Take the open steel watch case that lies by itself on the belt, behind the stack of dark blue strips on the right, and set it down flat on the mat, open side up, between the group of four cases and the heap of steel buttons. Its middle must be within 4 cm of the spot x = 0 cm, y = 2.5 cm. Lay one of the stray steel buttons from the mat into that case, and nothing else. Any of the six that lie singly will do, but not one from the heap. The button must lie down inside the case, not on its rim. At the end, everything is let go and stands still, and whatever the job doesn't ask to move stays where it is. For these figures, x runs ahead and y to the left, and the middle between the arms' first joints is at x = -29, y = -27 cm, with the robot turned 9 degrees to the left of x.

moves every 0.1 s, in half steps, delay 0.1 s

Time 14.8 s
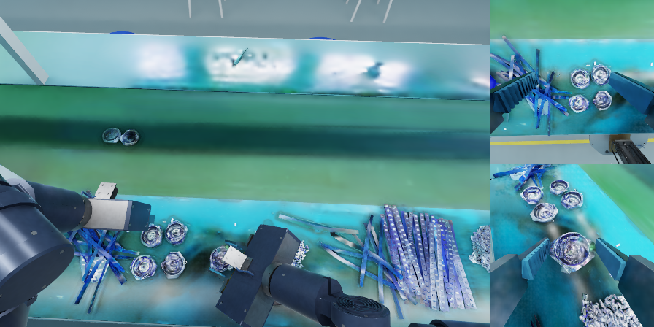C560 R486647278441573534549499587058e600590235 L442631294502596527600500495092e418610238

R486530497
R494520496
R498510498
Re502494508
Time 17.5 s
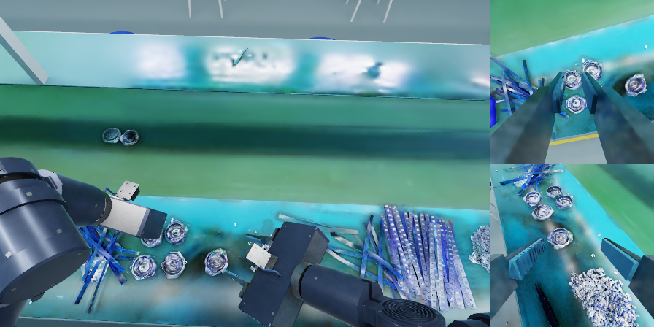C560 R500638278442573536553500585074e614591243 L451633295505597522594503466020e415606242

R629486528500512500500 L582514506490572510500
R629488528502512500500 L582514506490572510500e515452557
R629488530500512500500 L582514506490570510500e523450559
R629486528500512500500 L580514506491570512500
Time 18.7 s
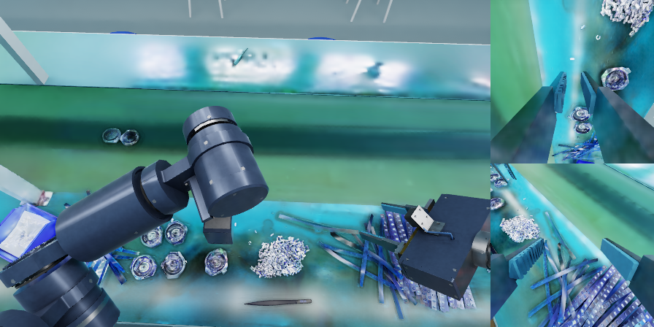C560 R564630292451573548570500572074e666598240 L492644298499600500499500400019e438591263

L514526499
L506518500e517522485
L504516500e519524483
L502516500
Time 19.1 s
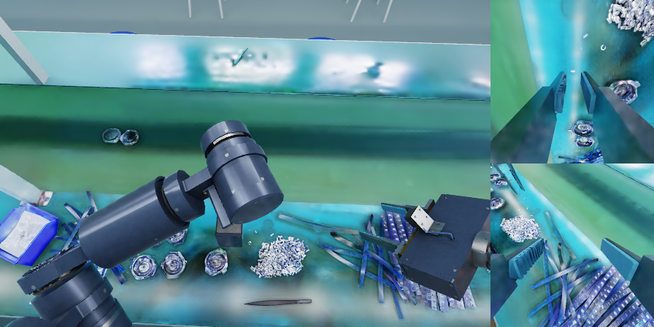C560 R564630292451573548569500572074e666598240 L495649298499600500498500400019e441594261

L500514500
L500508500
Le506508494
Le506508494
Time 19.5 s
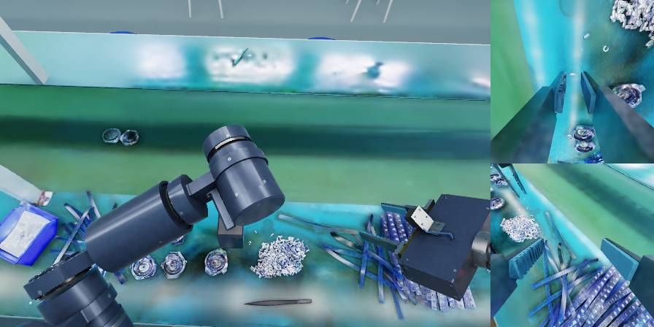C560 R564630292451573548569500572074e666598240 L495652298499600500498500400019e443595260

hold
hold
hold
L500510500
L500518500
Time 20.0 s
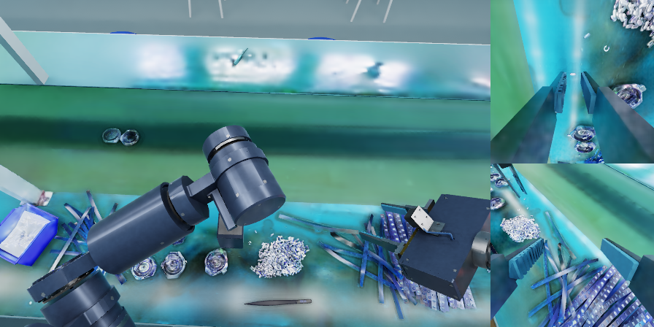C560 R564630292451573548569500572074e666598240 L495652298499600500498500400019e443596259

L500518500
L500514500
L500510500e509514488
L500510500e511516485
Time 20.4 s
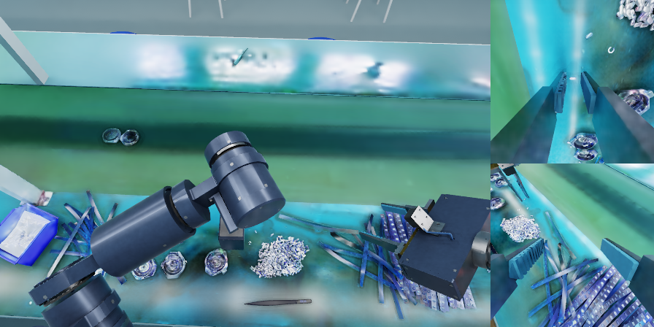C560 R564630292451573548569500572074e666598240 L495655298499600500498500400019e443598258

L502506498
hold
hold
hold
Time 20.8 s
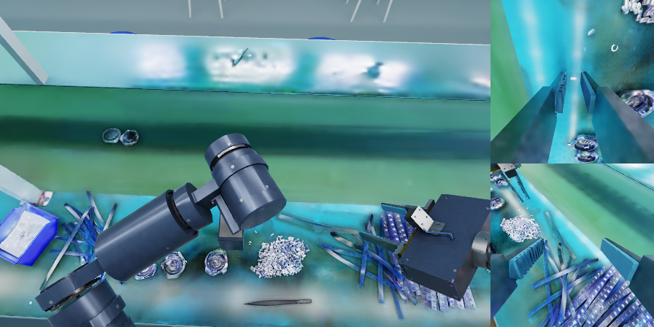C560 R564630292451573548569500572074e666598240 L495656298499600500498500400018e445599257

L500500500500500500481
L500500500500500500482
L500502498500500500493
L500500500500500500493
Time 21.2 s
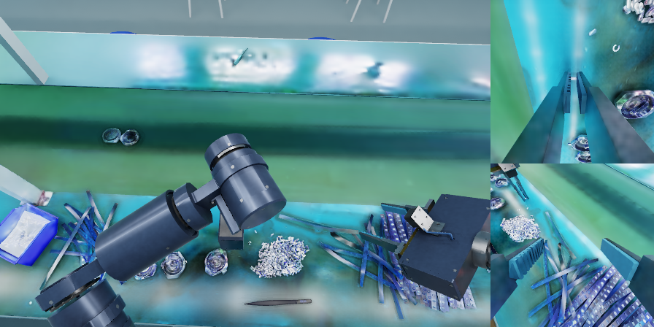C560 R564630292451573548569500572074e666598240 L495656298499600501498501400008e445599257

L500500500500500500493
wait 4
L498472498
L498446496
L489446476
L478458457
L463482430
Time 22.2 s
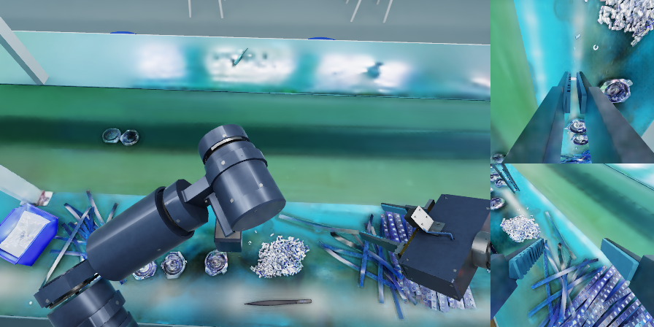C560 R564630292451573548569500572074e666598240 L494647294499600501498501400008e444599257

L456496412
L463510426
L474518447
L485530473e467512483
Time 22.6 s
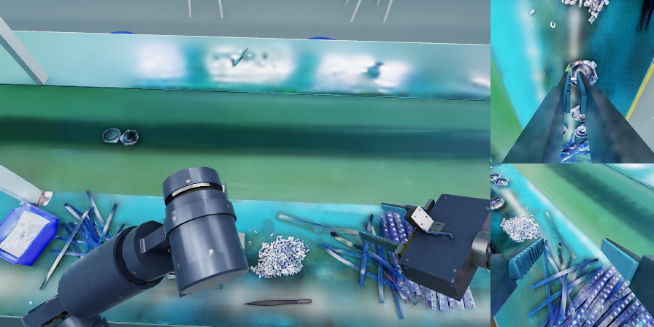C560 R564630292451573548569500572074e666598240 L486646279500600500498500400008e437606250

L494538490e471506489
L498530498
L500522500
L500510502
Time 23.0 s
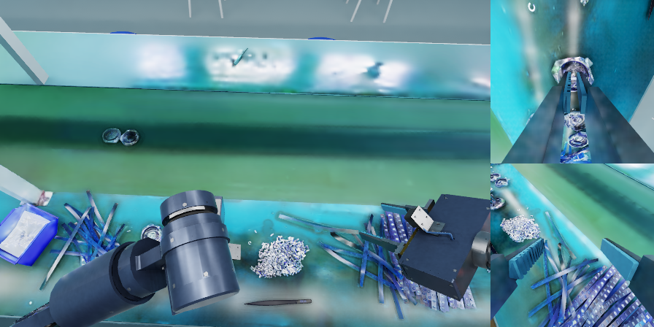C560 R564630292451573548569500572074e666598240 L485652277500600500498500400008e433608248

hold
hold
hold
L500500500500500500514
